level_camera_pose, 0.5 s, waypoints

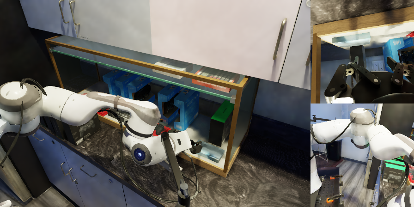R 121 667 716, 57 46 68, -73 -10 68, 85. Camera 793, -3 56 83, 100 6 0
R530667429557546568427490568085

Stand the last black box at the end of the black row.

R550671429555542572421499561085
